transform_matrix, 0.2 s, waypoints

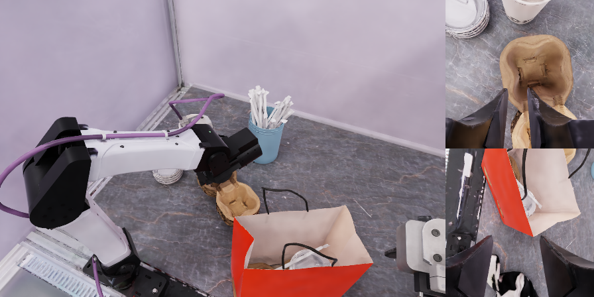R 83 -150 353, 7 73 -67, 94 17 29, 55. L 289 225 132, 55 51 -66, 74 -66 11, 22. Camera -119 -2 733, 61 27 -74, 41 -91 0
right matrix: -0.325 0.943 0.073 0.083 0.657 0.170 0.734 -0.150 0.680 0.287 -0.675 0.353; gripper: 0.055
left matrix: 0.382 0.742 0.551 0.289 0.552 -0.661 0.508 0.225 0.741 0.110 -0.662 0.132; gripper: 0.022

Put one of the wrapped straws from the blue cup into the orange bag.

right matrix: -0.324 0.943 0.072 0.083 0.658 0.170 0.734 -0.150 0.680 0.285 -0.675 0.352; gripper: 0.056
left matrix: 0.353 0.775 0.524 0.287 0.546 -0.626 0.557 0.239 0.759 0.089 -0.645 0.123
